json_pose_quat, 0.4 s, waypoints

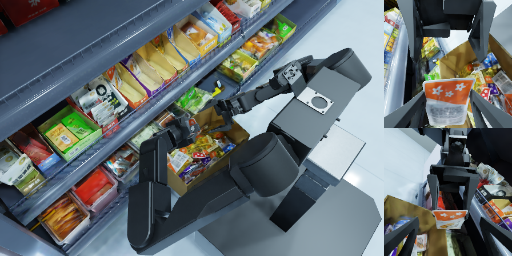R 308 46 547, 33 94 -7, 75 -21 63, 83. L 339 93 530, 3 -89 -46, -77 27 -58, 57. Camera -86 559 1455, 38 -42 -83, -74 -67 0
{"right": {"position": [0.308, 0.046, 0.547], "rotation": [0.186, -0.418, -0.599, -0.657], "gripper": 0.083}, "left": {"position": [0.339, 0.093, 0.530], "rotation": [0.208, 0.371, -0.770, 0.475], "gripper": 0.057}}

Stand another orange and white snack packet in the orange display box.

{"right": {"rotation": [0.182, -0.420, -0.600, -0.656]}, "left": {"position": [0.340, 0.095, 0.534], "rotation": [0.203, 0.367, -0.774, 0.475], "gripper": 0.053}}
